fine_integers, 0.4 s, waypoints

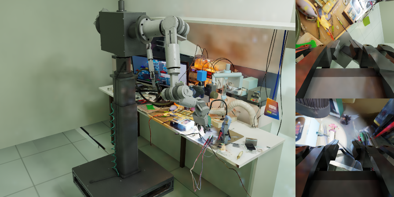R 438 -410 61, 50 26 -82, 29 -95 -13, 32. L 401 113 269, -17 -46 -87, -57 -67 46, 26. Base. Camera -861 -1522 907, 56 76 -34, 81 -59 0
43793,-40974,6053,-27956,-3583,-8215,3176,40122,11307,26934,24885,-8593,-179,2579,0,0,0

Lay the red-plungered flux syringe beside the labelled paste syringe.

44635,-34315,5508,-27233,-2976,-9522,3406,40127,11312,26932,24888,-8593,-177,2502,-1,-1,3
